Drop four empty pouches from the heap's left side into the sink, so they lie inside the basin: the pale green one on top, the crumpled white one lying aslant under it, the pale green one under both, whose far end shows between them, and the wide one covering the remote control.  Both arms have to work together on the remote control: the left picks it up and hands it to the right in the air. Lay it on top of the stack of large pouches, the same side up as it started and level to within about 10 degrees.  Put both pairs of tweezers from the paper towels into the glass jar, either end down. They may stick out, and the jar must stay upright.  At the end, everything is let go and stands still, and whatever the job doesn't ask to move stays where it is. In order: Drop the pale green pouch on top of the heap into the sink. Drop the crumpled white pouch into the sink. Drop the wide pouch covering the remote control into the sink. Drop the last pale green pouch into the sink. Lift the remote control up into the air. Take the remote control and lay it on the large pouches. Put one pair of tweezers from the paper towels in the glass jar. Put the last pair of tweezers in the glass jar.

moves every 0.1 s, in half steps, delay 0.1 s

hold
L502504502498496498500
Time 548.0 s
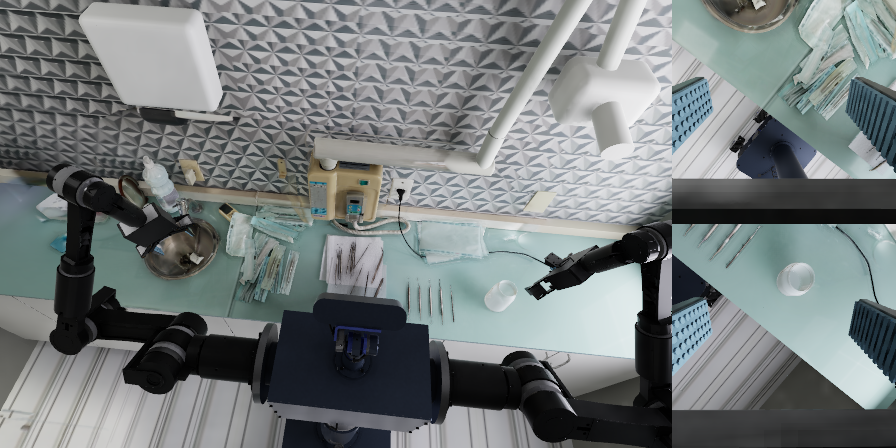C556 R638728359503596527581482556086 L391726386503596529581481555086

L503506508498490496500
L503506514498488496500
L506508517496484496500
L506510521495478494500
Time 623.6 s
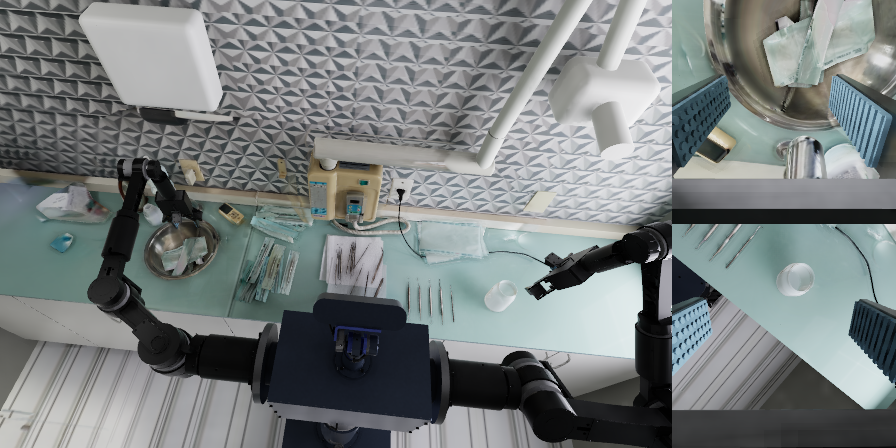C556 R638728359503596527581482556086 L363797447495599510401496490068

hold
L502502502500498500500
L507506509502494502500
L514510519502488504500
L521514526503482506500
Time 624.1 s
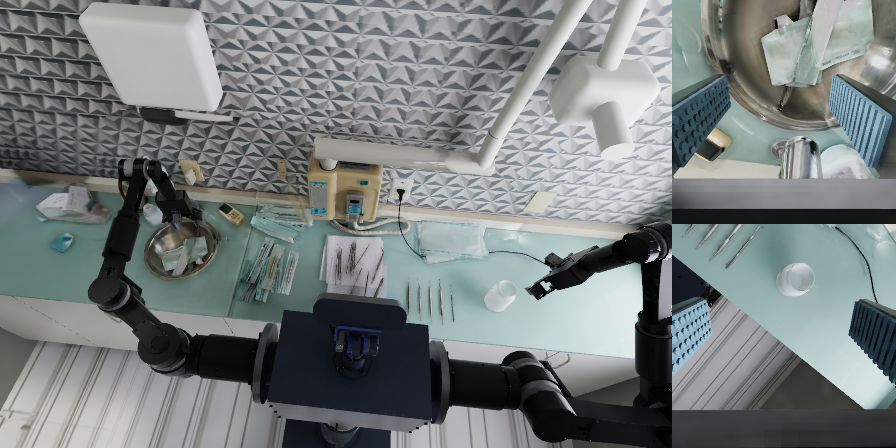C556 R638728359503596527581482556086 L363798448494599510401495485068

L529518531505478508500
L538520536505474508500
L544522540507472507500
L551526541509472507500
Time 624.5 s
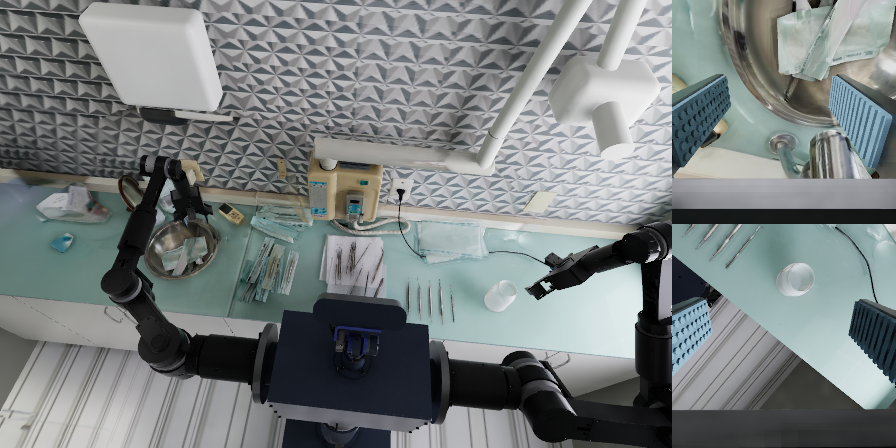C556 R638728359503596527581482556086 L371802457486598512407491463068

L557526542511470507500
L563526542513470507500
L566526539513472507500
L568526535515474505500
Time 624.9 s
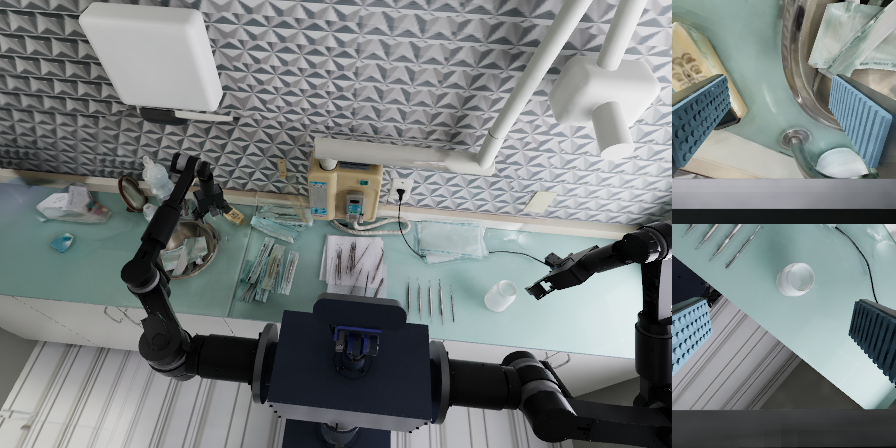C556 R638728359503596527581482556086 L382807464478596516418491443068

L566524531514476503500
L561522526512478503500
L557518522512482501500
L548514517510486499500
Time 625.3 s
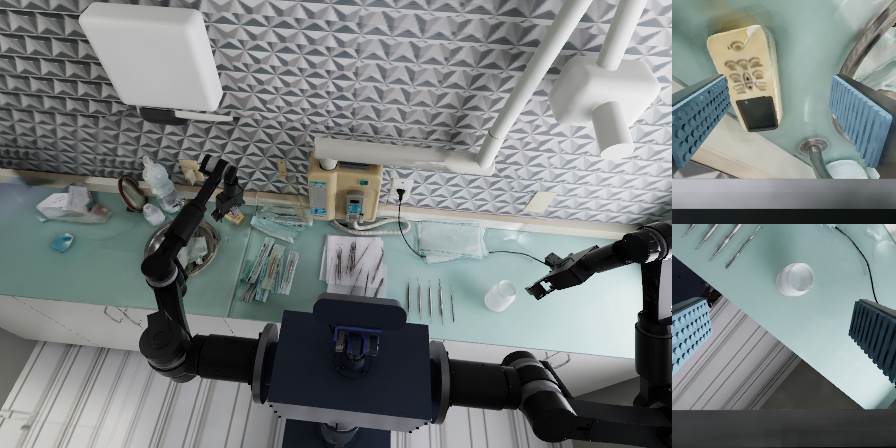C556 R638728359503596527581482556086 L396812471473594522431497428068

L535510510508490499500
L521506506504494500500
L508502503
L504502502
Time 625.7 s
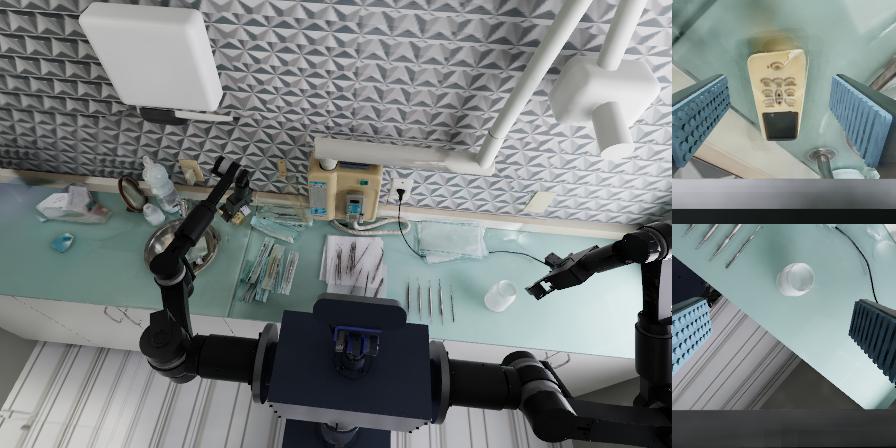C556 R638728359503596527581482556086 L402814473472593524436501423068

hold
hold
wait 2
L495516507
L484548516
